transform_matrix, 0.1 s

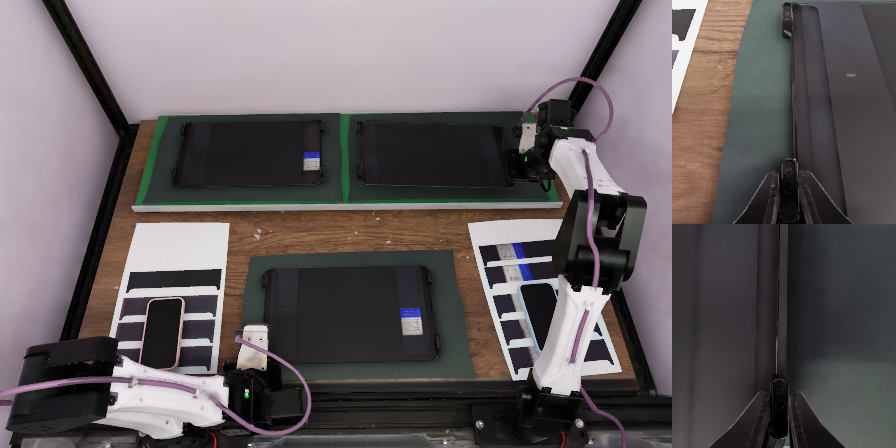R 522 -369 78, 43 4 -90, -2 -100 -6, 9. L 147 193 25, 82 1 -57, 0 -100 -1, 9. Camera -161 38 953, 54 0 -84, -2 -100 -1
right matrix: 0.901 -0.018 0.433 0.522 -0.040 -0.998 0.042 -0.369 0.432 -0.055 -0.900 0.078; gripper: 0.009
left matrix: 0.573 0.002 0.819 0.147 -0.010 -1.000 0.010 0.193 0.819 -0.014 -0.573 0.025; gripper: 0.009

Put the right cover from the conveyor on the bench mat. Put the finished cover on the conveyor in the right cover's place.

right matrix: 0.884 -0.013 0.468 0.509 -0.079 -0.990 0.121 -0.363 0.461 -0.144 -0.876 0.140; gripper: 0.000
left matrix: 0.574 0.002 0.819 0.147 -0.010 -1.000 0.010 0.193 0.819 -0.013 -0.574 0.030; gripper: 0.000
